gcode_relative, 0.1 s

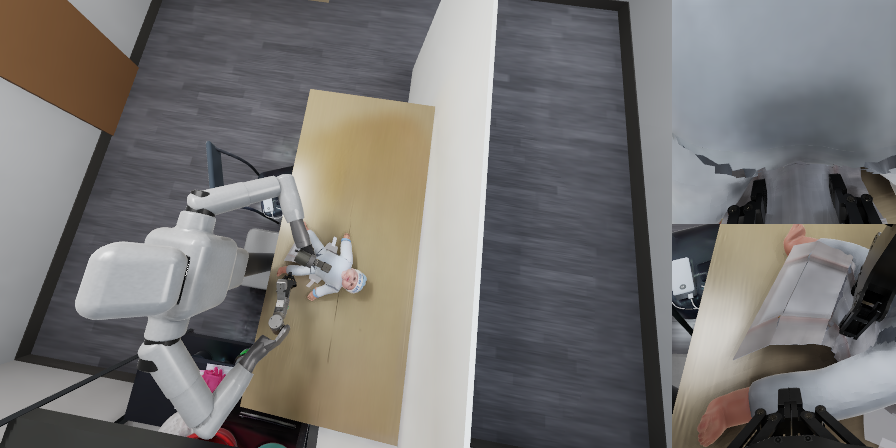R 249 -5 110, -7 78 -62, 100 9 1, 0. L 320 106 67, -9 3 -100, -34 -94 0, 49. Camera 474 131 1166, -3 15 -99, 99 16 0

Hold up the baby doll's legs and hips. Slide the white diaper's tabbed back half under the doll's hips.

T2 G91 G1 X0.0 Y0.0 Z0.0 A0.0 B0.0 C0.0 S36.1
